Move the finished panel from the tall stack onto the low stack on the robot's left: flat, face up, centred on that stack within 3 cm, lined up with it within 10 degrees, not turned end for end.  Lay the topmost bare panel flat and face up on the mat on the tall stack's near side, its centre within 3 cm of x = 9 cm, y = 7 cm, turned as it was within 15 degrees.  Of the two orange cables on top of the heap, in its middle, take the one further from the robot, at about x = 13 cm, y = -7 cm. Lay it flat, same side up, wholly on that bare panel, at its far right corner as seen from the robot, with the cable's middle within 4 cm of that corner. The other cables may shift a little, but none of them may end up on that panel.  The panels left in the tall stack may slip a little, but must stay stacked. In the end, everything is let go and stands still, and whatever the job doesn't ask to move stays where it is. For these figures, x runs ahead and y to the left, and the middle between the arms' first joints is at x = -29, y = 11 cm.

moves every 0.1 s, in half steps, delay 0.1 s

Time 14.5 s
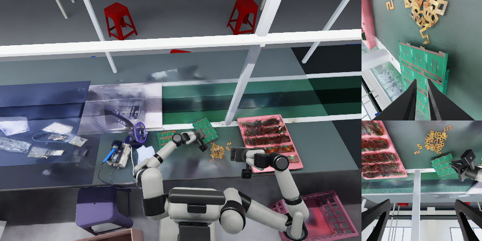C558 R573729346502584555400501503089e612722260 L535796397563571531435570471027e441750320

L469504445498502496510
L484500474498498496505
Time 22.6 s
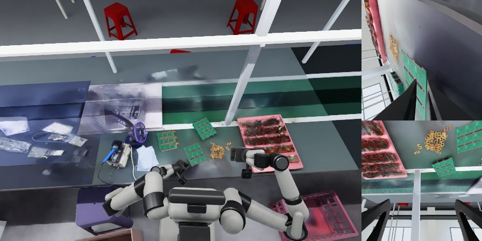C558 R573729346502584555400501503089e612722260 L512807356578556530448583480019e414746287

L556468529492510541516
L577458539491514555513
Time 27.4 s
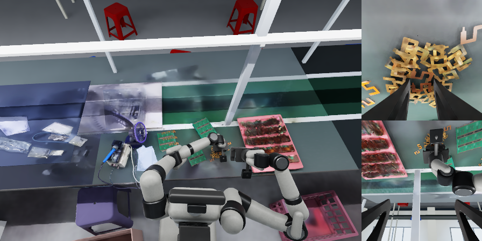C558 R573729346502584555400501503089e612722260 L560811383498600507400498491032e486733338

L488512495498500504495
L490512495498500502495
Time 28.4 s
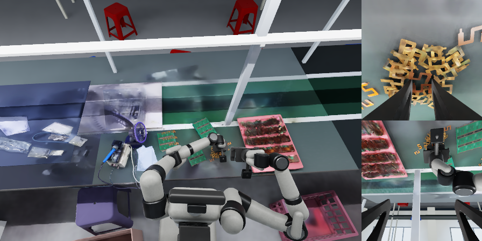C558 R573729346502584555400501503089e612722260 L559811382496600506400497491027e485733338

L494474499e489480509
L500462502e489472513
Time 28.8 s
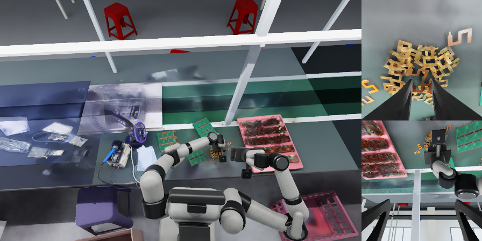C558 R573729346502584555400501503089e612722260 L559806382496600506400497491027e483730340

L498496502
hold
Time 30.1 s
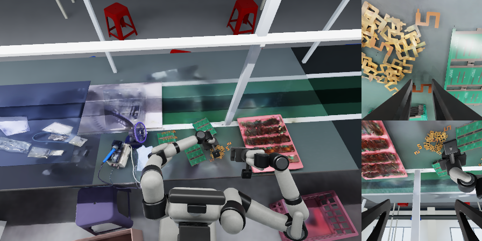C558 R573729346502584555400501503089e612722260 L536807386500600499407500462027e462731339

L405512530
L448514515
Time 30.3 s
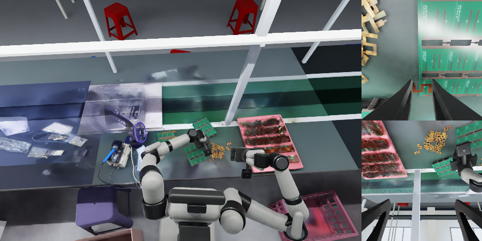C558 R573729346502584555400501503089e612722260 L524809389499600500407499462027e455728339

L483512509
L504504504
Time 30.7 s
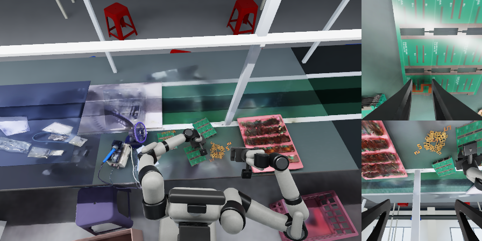C558 R573729346502584555400501503089e612722260 L524810389499600500407499462027e454728339

L504500504
L504498504
L504498504
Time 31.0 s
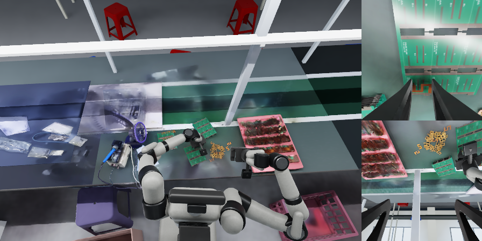C558 R573729346502584555400501503089e612722260 L524810389500600500407500462027e454728339

L502500504
hold
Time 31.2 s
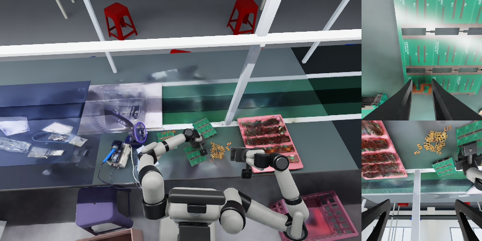C558 R573729346502584555400501503089e612722260 L524810389500600500407500463027e454728339

hold
hold
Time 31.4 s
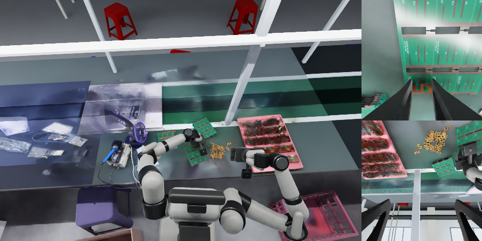C558 R573729346502584555400501503089e612722260 L524810390500600500407500463027e454728339

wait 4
L500500500500500500514
L500500500500500500508
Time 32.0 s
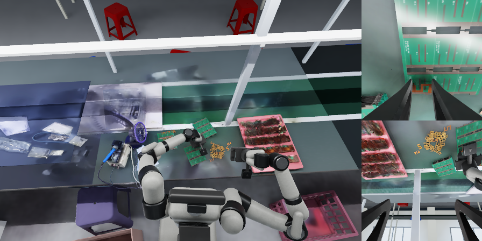C558 R573729346502584555400501503089e612722260 L524810390500600500407500463034e454728339

hold
hold
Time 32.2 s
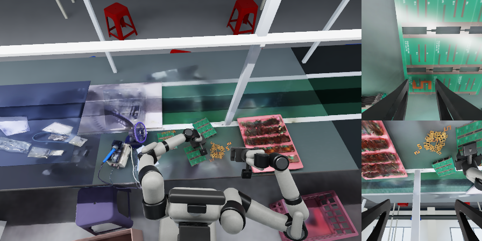C558 R573729346502584555400501503089e612722260 L524810390500600500407500463035e454728339

hold
hold
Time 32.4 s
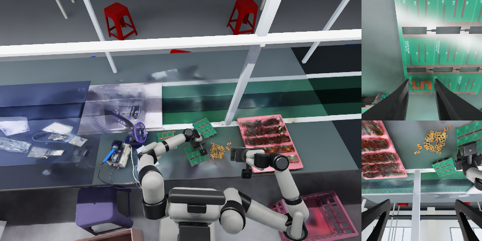C558 R573729346502584555400501503089e612722260 L524810390501600500407501463035e454728339

hold
L500490500
L500482500
L498458500
L496438500
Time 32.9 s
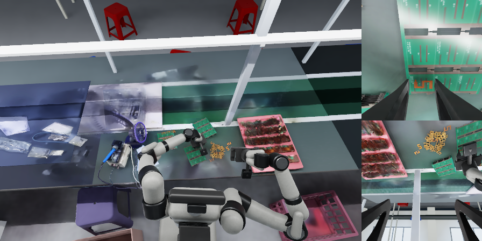C558 R573729346502584555400501503089e612722260 L525805389501600500407501464035e453727339

L495434506
L494444503
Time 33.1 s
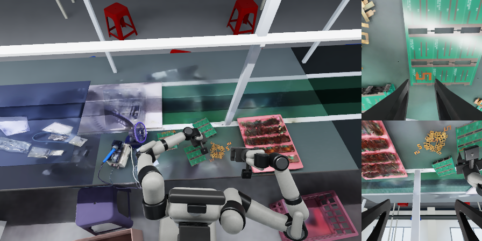C558 R573729346502584555400501503089e612722260 L525800390502600501407502464035e451725339

L492472499e493472505
L492490499e498480504
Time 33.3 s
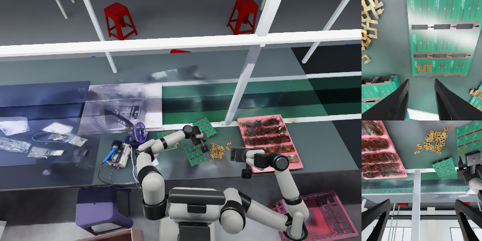C558 R573729346502584555400501503089e612722260 L525796390502600501407502463035e451722340

L494502497
L496504496
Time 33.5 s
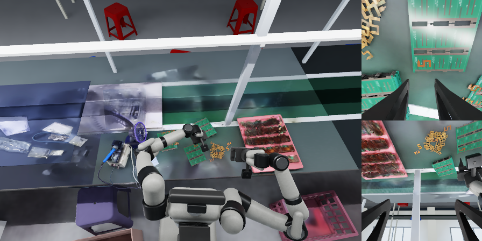C558 R573729346502584555400501503089e612722260 L525795391501600501407501463035e451721340

L497506494
L497506494
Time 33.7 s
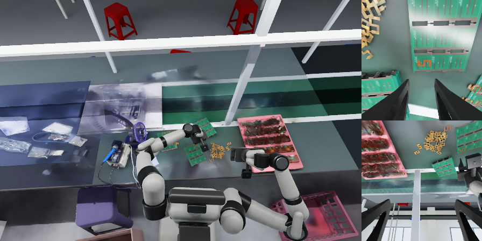C558 R573729346502584555400501503089e612722260 L525795390501600501407501463035e451721340

L498502496
L500500500
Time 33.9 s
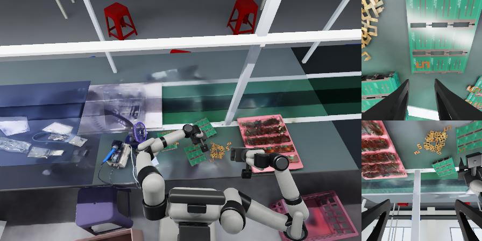C558 R573729346502584555400501503089e612722260 L524796390501600501407501463035e451721340

hold
hold
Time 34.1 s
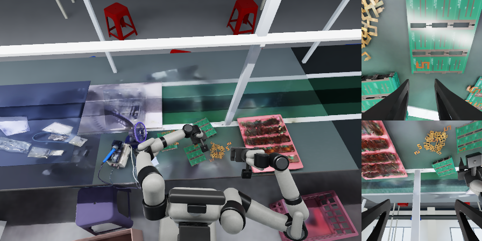C558 R573729346502584555400501503089e612722260 L524796390501600500407501463035e451721340

hold
hold
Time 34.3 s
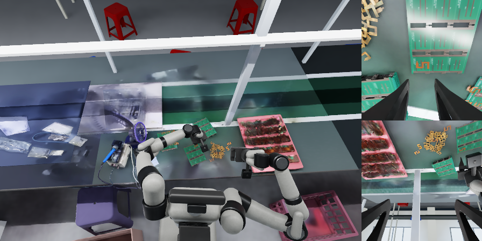C558 R573729346502584555400501503089e612722260 L524796390501600500407501463035e451721340

hold
hold
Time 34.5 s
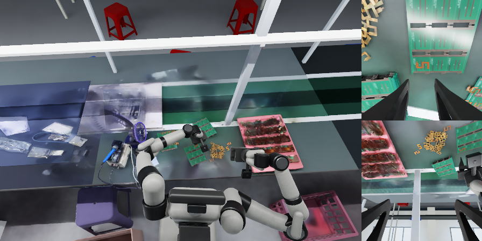C558 R573729346502584555400501503089e612722260 L524796390501600500407501463035e451721340

hold
hold
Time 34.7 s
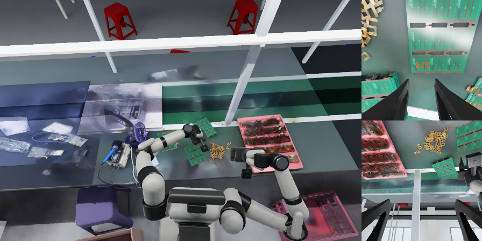C558 R573729346502584555400501503089e612722260 L524796390501600500407501463035e451721340

hold
hold
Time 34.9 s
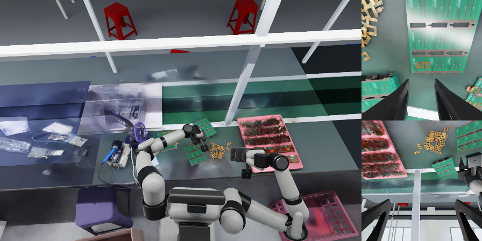C558 R573729346502584555400501503089e612722260 L524796390501600500407501463035e451721340

hold
hold
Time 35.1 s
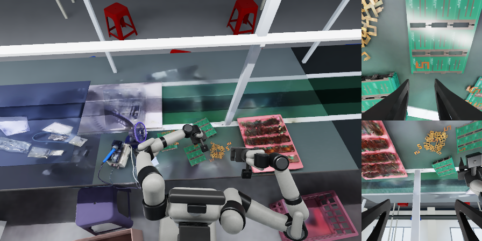C558 R573729346502584555400501503089e612722260 L524796390500600500407501463035e451721340

done
